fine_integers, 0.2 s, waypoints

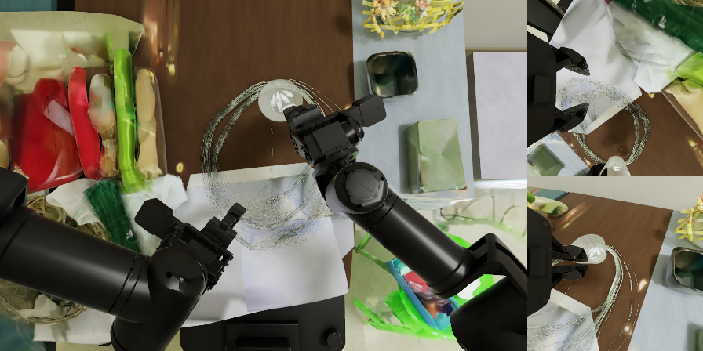R 517 -61 82, 40 19 -90, -81 -38 -45, 3. L 269 74 88, 20 -13 -97, 80 -55 24, 68. Camera 301 -1 852, 11 0 -99, 0 -100 0
51669,-6148,8218,-23082,14604,-3450,288,26946,7361,8798,25956,13584,1775,6795

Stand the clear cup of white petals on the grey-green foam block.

52037,-6266,8707,-22992,14621,-3579,0,26866,7284,9312,25908,13615,1779,6920
